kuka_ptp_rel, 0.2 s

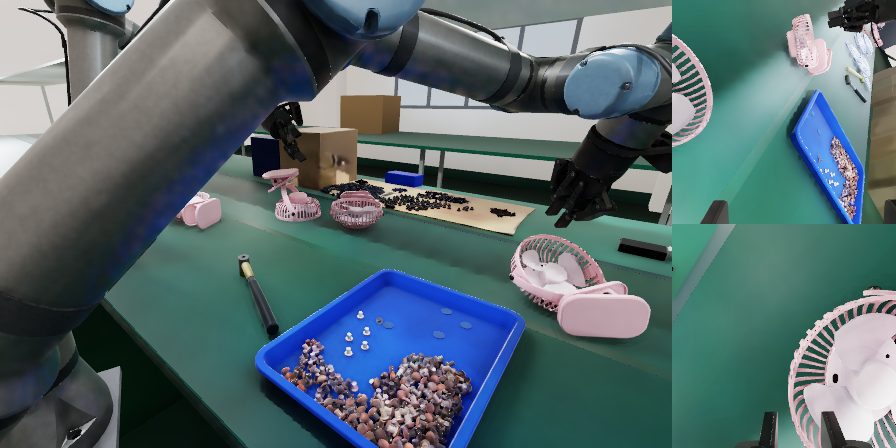R joints -96 -137 -54 -72 117 20, 820 -402 165, 18 42 -89, -36 -81 -46, 28. L joints -63 -100 -107 -93 32 59, 556 182 241, 17 -88 -43, -35 -47 81, 87. Camera 162 -717 365, 46 82 -34, 87 -49 0

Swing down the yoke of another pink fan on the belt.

R: PTP_REL {A1 0.79, A2 -2.23, A3 0.38, A4 1.88, A5 0.08, A6 3.94}
R: GRIP(28.2)
L: GRIP(87.6)
